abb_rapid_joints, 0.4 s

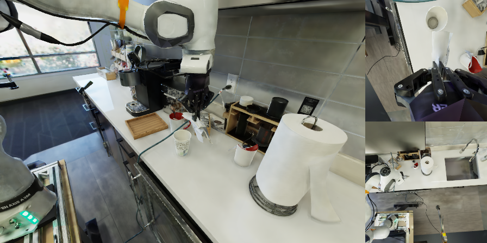R joints -2 9 -25 -98 5 109 68, 562 -262 287, 2 -1 -100, 99 -12 2, 9. Camera 248 -578 551, 53 65 -54, 78 -62 1
MoveAbsJ [-1.6,9.2,-25.4,-98.0,4.6,109.1,67.9], vmax, fine, tool0;
g_MoveTo 8.8;

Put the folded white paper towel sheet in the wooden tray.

MoveAbsJ [6.1,-4.7,-17.4,-112.9,-1.7,110.1,85.6], vmax, fine, tool0;
g_MoveTo 0.3;
